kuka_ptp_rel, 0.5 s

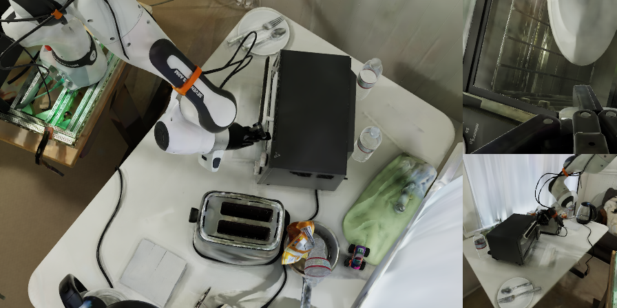R joints -25 16 13 -127 91 145 -41, 627 -46 171, 62 49 -61, 48 38 79, 0. Camera 719 -508 1449, -12 28 -95, 92 38 0

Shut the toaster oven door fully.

PTP_REL {A1 -1.84, A2 -3.96, A3 -0.60, A4 -5.25, A5 0.58, A6 -2.18, A7 -2.17}
